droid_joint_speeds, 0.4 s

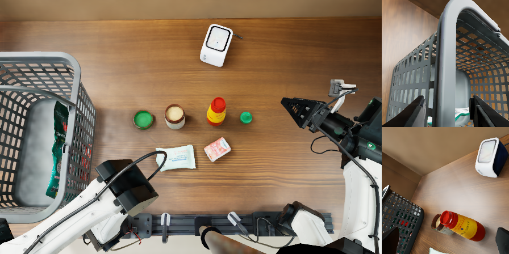R joints -28 65 43 -23 -68 9, 300 -230 257, 67 70 -26, 32 -58 -75, 90. L joints 128 55 62 -80 55 11, 10 459 293, 53 65 -55, 72 0 70, 36. Camera 27 34 908, 31 0 -95, -1 -100 0

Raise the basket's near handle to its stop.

[0.00, 0.00, 0.00, 0.00, 0.00, 0.00, 0.13, -0.15, -0.10, -0.06, 0.15, -0.05, -0.24, 0.65]
